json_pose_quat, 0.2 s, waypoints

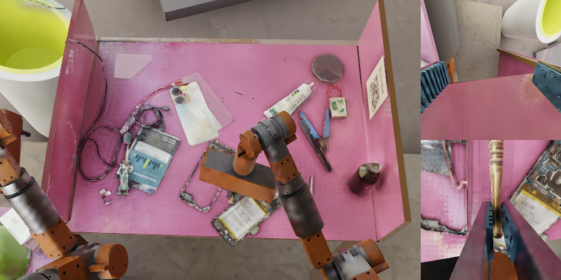R 412 -65 39, -1 6 -100, -30 -95 -5, 8. L 461 392 117, 28 0 -96, 96 1 28, 88. Camera 73 -18 1166, 38 1 -92, 2 -100 0
{"right": {"position": [0.412, -0.065, 0.039], "rotation": [0.028, -0.988, 0.152, 0.010], "gripper": 0.008}, "left": {"position": [0.461, 0.392, 0.117], "rotation": [0.100, 0.697, 0.702, 0.102], "gripper": 0.088}}

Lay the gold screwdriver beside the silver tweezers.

{"right": {"position": [0.399, -0.131, 0.033], "rotation": [0.020, -0.994, 0.109, 0.006], "gripper": 0.000}, "left": {"position": [0.461, 0.391, 0.115], "rotation": [0.099, 0.698, 0.702, 0.102]}}
